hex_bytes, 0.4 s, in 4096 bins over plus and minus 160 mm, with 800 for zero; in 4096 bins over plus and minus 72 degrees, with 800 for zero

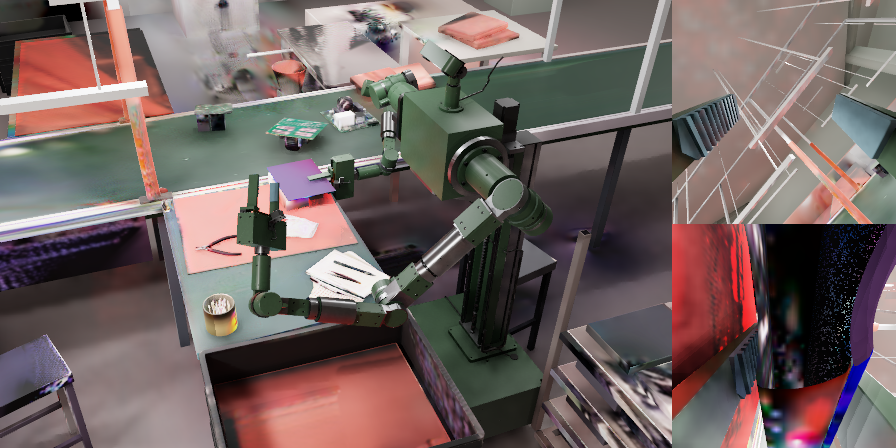R -83 1199 2001, -93 -1 -38, 1 -100 1, 33. L -169 821 1366, 2 -73 68, 42 62 66, 86. Camera 1233, 0 56 83, 100 0 0

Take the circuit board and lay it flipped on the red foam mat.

80080D6B08067FF7F89EC800800800800800800000
